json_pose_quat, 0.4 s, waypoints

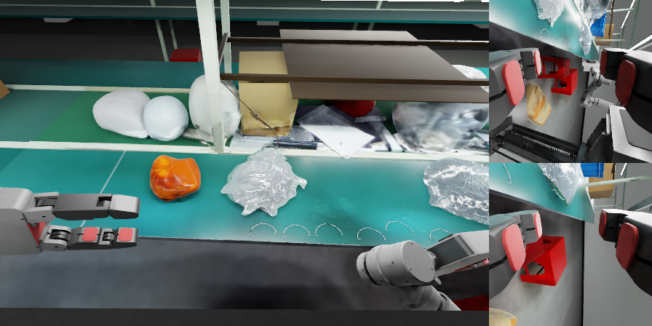R 398 -671 148, 21 -94 -26, -2 -27 96, 106. L 405 261 258, 19 -93 -33, 1 -33 94, 106. Base. Head 0 46. Camera 137 1 741, 69 0 -72, 1 -100 0
{"right": {"position": [0.398, -0.671, 0.148], "rotation": [0.600, 0.793, 0.057, 0.089], "gripper": 0.106}, "left": {"position": [0.405, 0.261, 0.258], "rotation": [0.575, 0.812, 0.060, 0.076], "gripper": 0.106}, "base": [0.000, 0.000, 0.000], "head": [0.000, 0.799]}

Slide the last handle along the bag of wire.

{"right": {"rotation": [0.599, 0.793, 0.054, 0.094]}, "left": {"rotation": [0.577, 0.810, 0.060, 0.079]}, "base": [-0.004, 0.000, 0.000], "head": [0.000, 0.796]}
